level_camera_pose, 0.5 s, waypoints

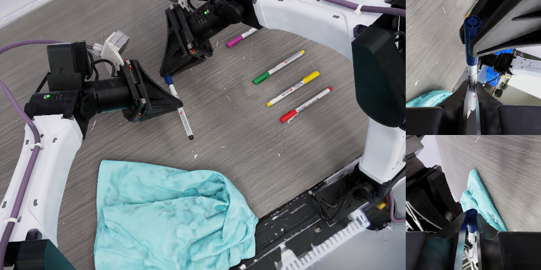R -70 630 255, -80 51 -32, 47 86 19, 13. L -57 630 187, 83 47 31, 43 -88 18, 9. Camera 759, 0 98 19, 100 0 0
R483658314420551468547586519013 L486657297583547531543412518009

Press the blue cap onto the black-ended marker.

R483657304424546455546588512000 L479657303575551542548414517000
